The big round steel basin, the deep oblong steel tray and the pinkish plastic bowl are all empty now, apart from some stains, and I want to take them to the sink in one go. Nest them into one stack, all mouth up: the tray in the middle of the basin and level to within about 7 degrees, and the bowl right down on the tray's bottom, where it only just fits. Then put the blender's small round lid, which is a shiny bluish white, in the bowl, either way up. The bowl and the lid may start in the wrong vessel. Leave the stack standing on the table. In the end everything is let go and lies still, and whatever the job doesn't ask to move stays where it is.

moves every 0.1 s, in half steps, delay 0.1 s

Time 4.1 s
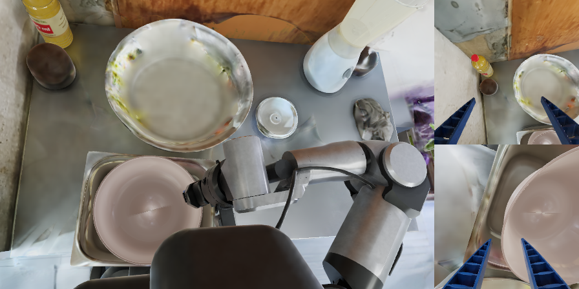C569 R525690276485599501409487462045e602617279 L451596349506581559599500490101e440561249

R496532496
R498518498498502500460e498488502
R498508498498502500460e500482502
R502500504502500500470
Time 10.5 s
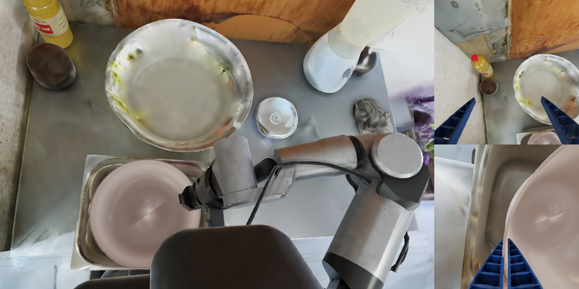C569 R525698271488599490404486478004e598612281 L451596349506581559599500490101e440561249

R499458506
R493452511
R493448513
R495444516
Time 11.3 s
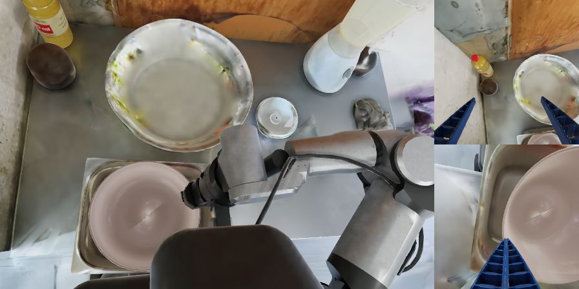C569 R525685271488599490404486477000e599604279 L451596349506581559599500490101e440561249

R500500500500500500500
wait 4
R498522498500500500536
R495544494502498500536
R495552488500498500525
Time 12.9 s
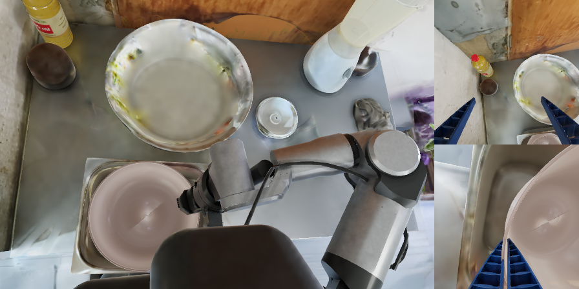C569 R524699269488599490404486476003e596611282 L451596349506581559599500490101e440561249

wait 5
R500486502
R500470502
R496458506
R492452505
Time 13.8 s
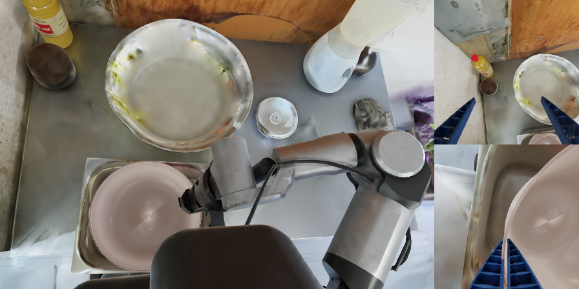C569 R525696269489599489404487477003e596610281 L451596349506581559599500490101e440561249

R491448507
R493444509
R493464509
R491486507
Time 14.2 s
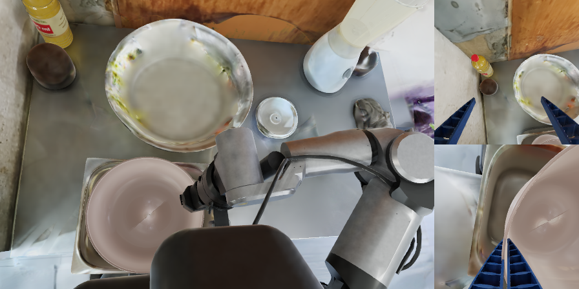C569 R525686270489599489404487476003e597605280 L451596349506581559599500490101e440561249

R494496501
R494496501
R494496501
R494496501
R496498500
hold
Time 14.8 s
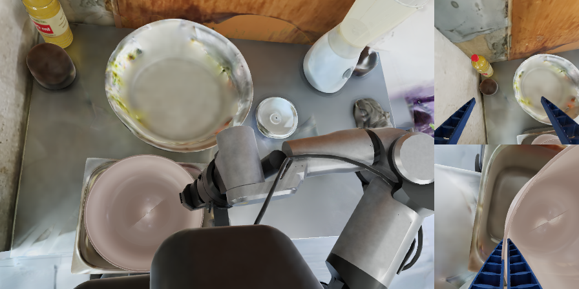C569 R524685271488599490404486476003e597604280 L451596349506581559599500490101e440561249

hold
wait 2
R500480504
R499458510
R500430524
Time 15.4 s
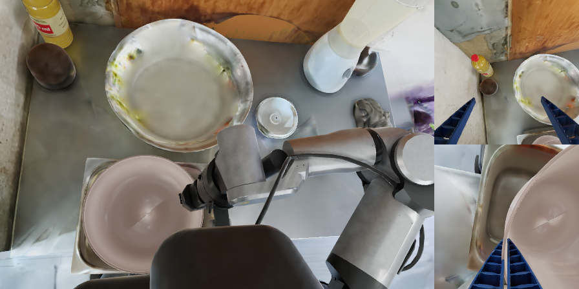C569 R524681271488599489404486476003e598601279 L451596349506581559599500490101e440561249

R504410528
R536418529504514502498
R570434526504524500498e570454438
R601466515500528498498e589470417
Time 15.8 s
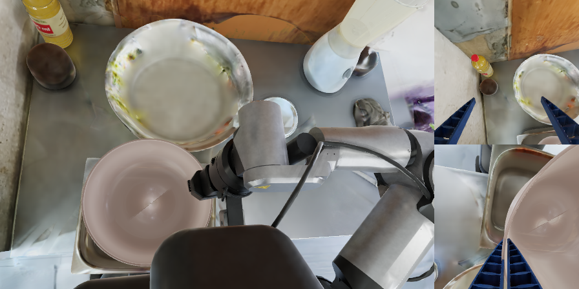C569 R529667275487599490403485481003e604595273 L451596349506581559599500490101e440561249

R616490508500532500498
R623502496500536498498
R621502492498536498498
R619502488498536500498
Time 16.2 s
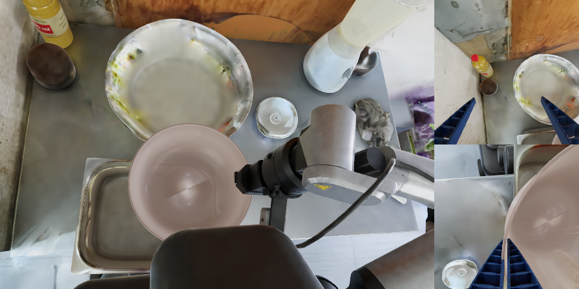C569 R552664276486599494401486504003e622592253 L451596349506581559599500490101e440561249

R620504486498538500498
R618504482498538500498
R616502480498538500498
R614502476498538500498
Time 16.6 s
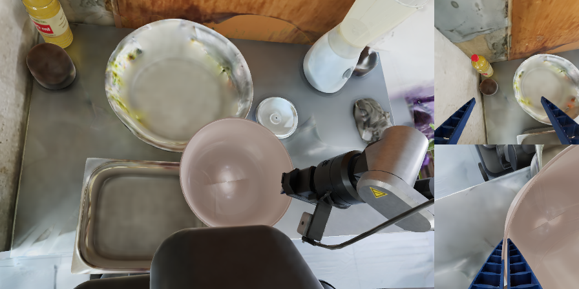C569 R576664274484599498405486528003e631591227 L451596349506581559599500490101e440561249

R614502476498538500498e485472388
R613502472498538500498e472460401
R615502468496540498498
R609508465496540500498
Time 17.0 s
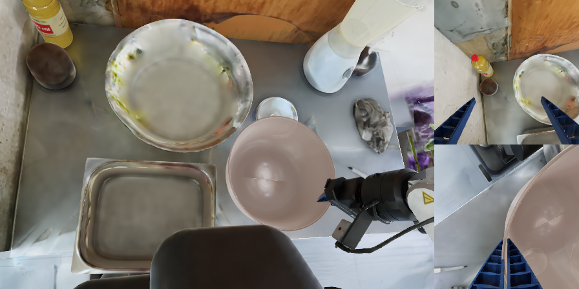C569 R599664269484599502415486551003e629587205 L451596349506581559599500490101e440561249

R607514465498538500498
R581544471498528500498e474468474
R556570479498520500498e484470499
R530590476494512499498
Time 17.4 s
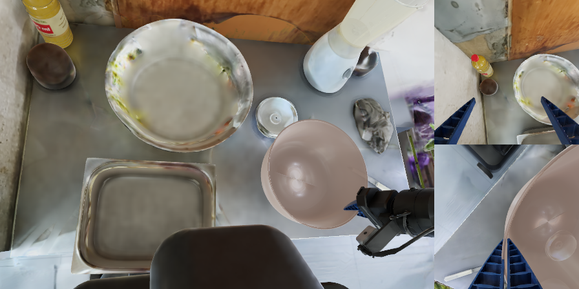C569 R617669265485599506428485568003e625584196 L451596349506581559599500490101e440561249

R511596485496504500498
R497594488
R497590490
R497570490
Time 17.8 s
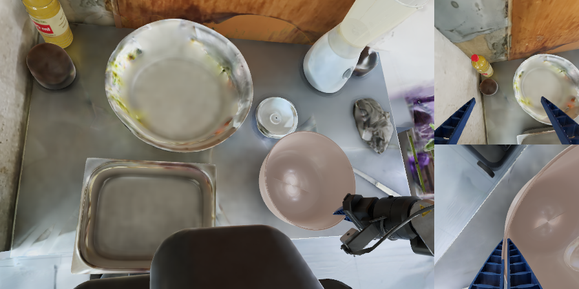C569 R620688264486599506431486571003e626584202 L451596349506581559599500490101e440561249

R499550490
R503536494e504496528
R503530494e502494526
R503518492
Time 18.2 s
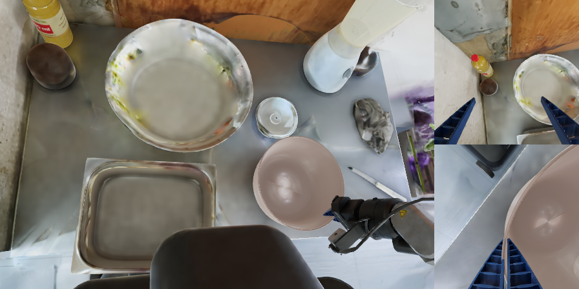C569 R620698263485599505431486571003e628585208 L451596349506581559599500490101e440561249

R503508494
R504502496498502500516
R504502494498502500516
R503502494500500500510
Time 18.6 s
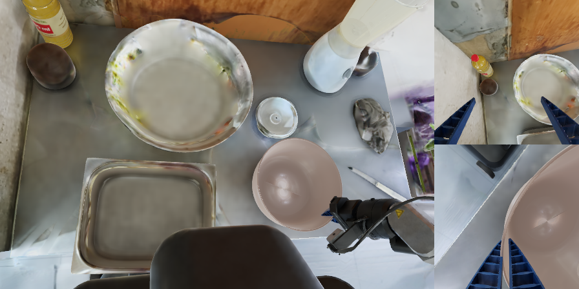C569 R620699263485599505431486571017e629585209 L451596349506581559599500490101e440561249

R501502494
R501500494
hold
hold
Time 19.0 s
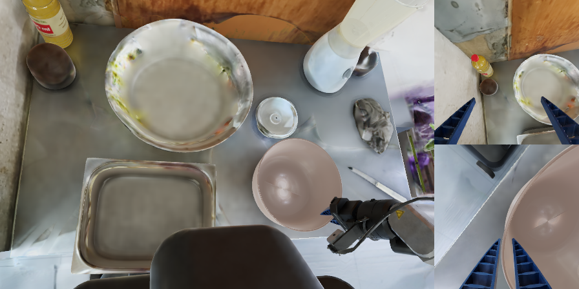C569 R620699262485599505431486571017e628585208 L451596349506581559599500490101e440561249

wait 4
R502480500
R506460499
R512426505
R514402503
R482400519502490500532
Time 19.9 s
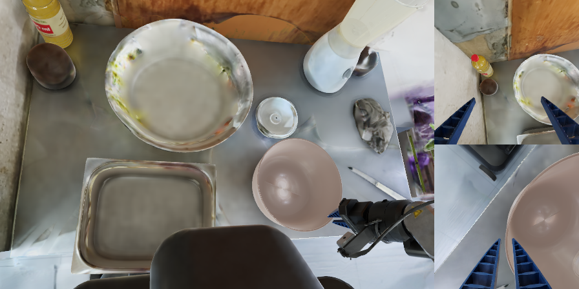C569 R621686260485599503431487571017e626582204 L451596349506581559599500490101e440561249

R449410532502478502532e488484497
R412448541502466504519e504492528
R392484537500462502500
R377500532500460504500
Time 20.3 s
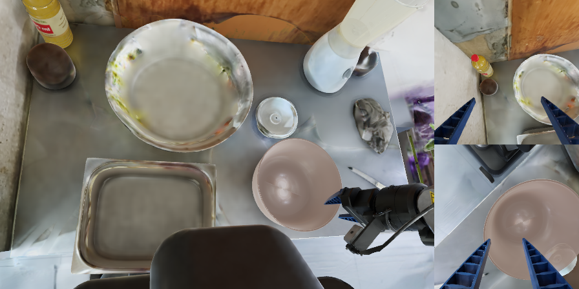C569 R608674266482598501420485559049e625581204 L451596349506581559599500490101e440561249

R377500528499460506500
R376498519497462506500
R374498515500462504500
R373498507499462506500
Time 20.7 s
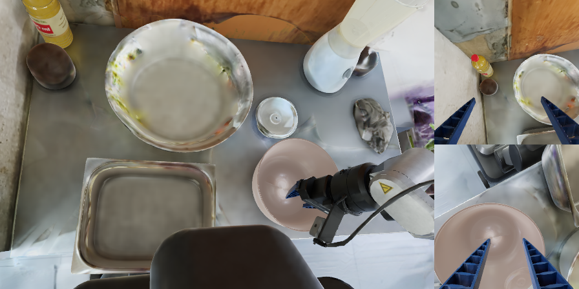C569 R580675271480598493407483533050e630589224 L451596349506581559599500490101e440561249

R373496501499462506500
R374496493500464504500
R371496487499466506500
R385510482501472506500e454576620
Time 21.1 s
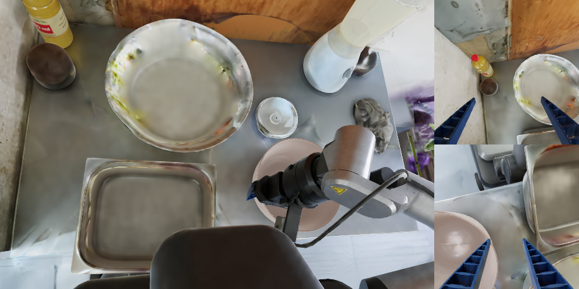C569 R557675270479597486403481514050e628599245 L451596349506581559599500490101e440561249

R403524480502476504500e445570604
R438534479498484504500
R471538487500494500500
R489524493
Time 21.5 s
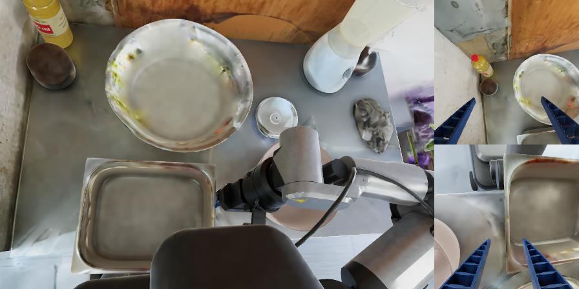C569 R541680267479597484402479501050e620610263 L451596349506581559599500490101e440561249

R497506494e498496502
Re500490498
hold
hold
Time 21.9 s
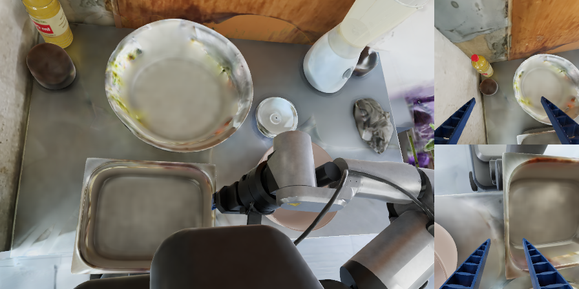C569 R541682266480597484402480501050e619611264 L451596349506581559599500490101e440561249

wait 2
R494518496502500500500
R491538491506500501500
R488564481
R484582479502500500500
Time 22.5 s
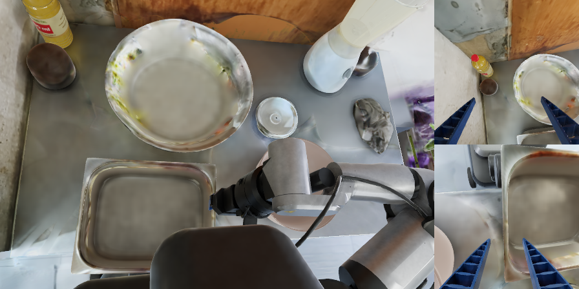C569 R539687266479597488402479500050e618614265 L451596349506581559599500490101e440561249

R482586476
R484584477
R487566483
R493548487
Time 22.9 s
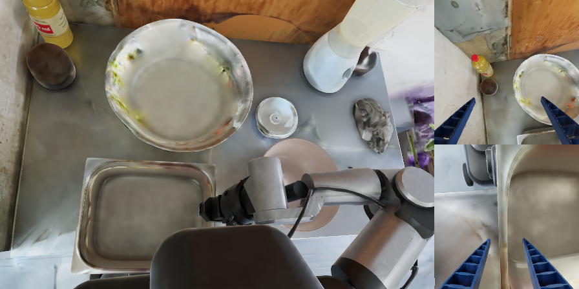C569 R535705262479597489402479500050e615625268 L451596349506581559599500490101e440561249

R495536494e489514507
R495532494e489510507
R498518498500500498460
R500506500500502500460
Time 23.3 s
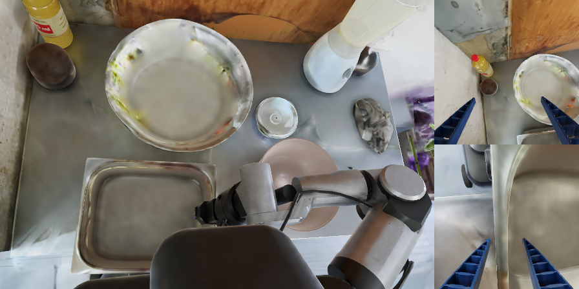C569 R534711261479597488402479500035e613629268 L451596349506581559599500490101e440561249

R502502502500502500465
R502502500500500500484
R500500500500500500491
R500500500500500500491
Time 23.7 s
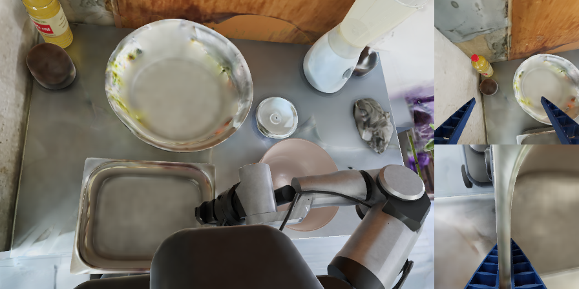C569 R534711261479597488402479501010e613628269 L451596349506581559599500490101e440561249

R500500500500500500491
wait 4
R500486504
R499472508
R495456516
R490444519
R492444519
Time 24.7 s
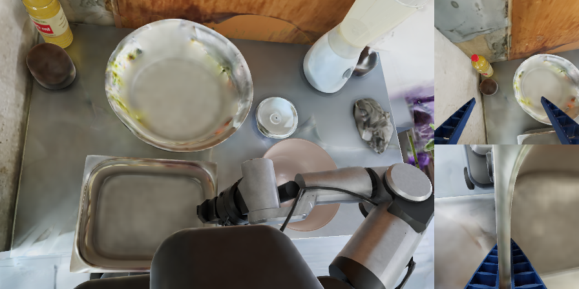C569 R535705262480597487402480501010e614625269 L451596349506581559599500490101e440561249

R492446521
R493468513
R493486509
R496494504
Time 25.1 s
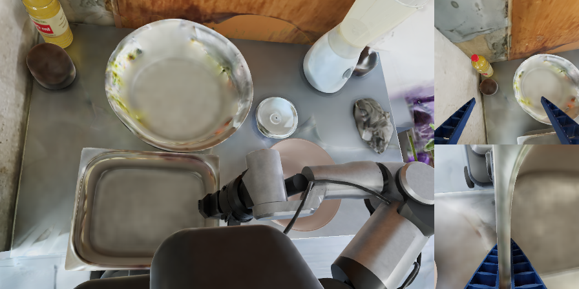C569 R534698264480597488402480501010e614620270 L451596349506581559599500490101e440561249

R496494504
R496494504
R496496504
R496496502
R496498500
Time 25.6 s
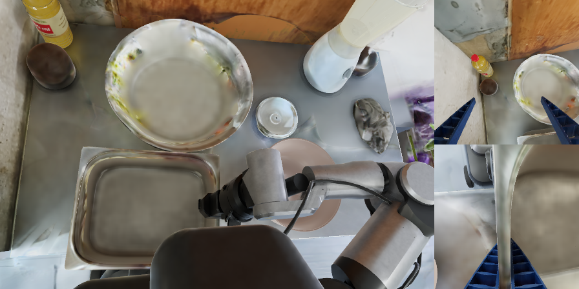C569 R534697265480597488402480501010e614620270 L451596349506581559599500490101e440561249

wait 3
R499480506
R499462512
R500436526
R499418534
R498412546504506500491
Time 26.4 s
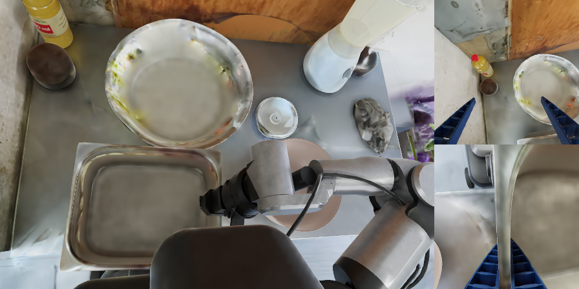C569 R534688266480597487402479500010e614615270 L451596349506581559599500490101e440561249

R501416554504510500491
R506440571502522500491e501452492
R509460585502532500491e501460494
R514482592502540498491
